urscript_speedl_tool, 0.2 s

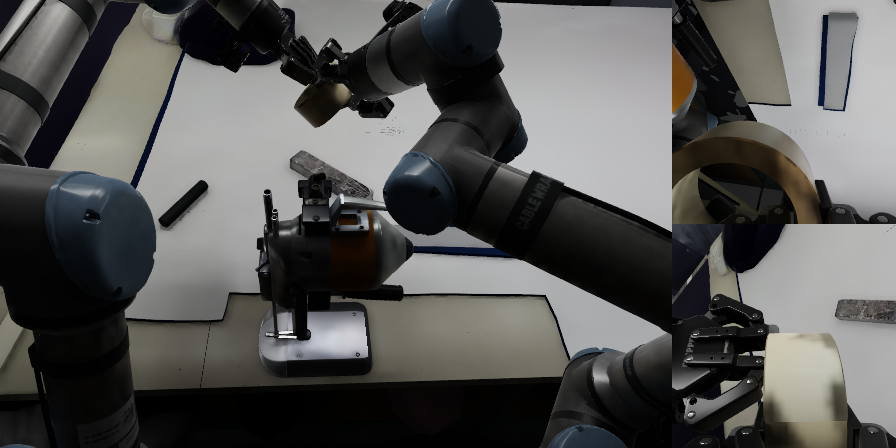R 14 412 636, -42 67 61, 73 65 -21, 49. L 4 441 699, 74 64 -19, 11 17 98, 18. Camera 896, 4 76 65, 100 -5 0

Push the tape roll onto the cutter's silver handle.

speedl(in_tool([0.000, -0.004, 0.003, 0.01, -0.02, 0.00]), a=5) # right
rq_move(229) # right
speedl(in_tool([0.001, 0.002, 0.000, 0.00, 0.00, 0.00]), a=5) # left
rq_move(241) # left
